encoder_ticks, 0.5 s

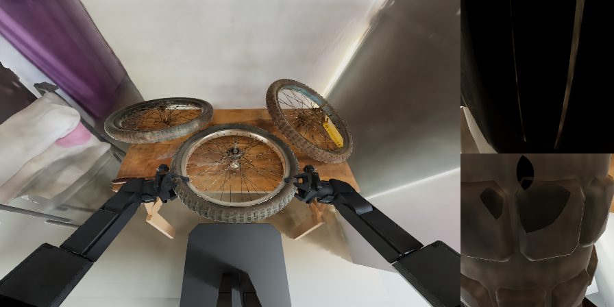R joints 9 37 23 -86 -129 8 62, 382 -172 122, 21 98 -6, -31 0 -95, 35. L joints -9 -36 -18 86 126 -5 -65, 383 179 125, 19 -98 -8, 31 -1 95, 35. Torso joints 40. Base. Camera 218 24 619, 50 0 -87, 0 -100 0
2145,2474,2306,1072,582,2137,2758,35,1941,1636,1839,3029,3485,1987,1303,35,40,0,0,2048

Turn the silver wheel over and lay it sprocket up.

2151,2462,2282,1079,591,2133,2766,75,1940,1656,1852,3023,3476,1995,1306,75,40,0,0,2048
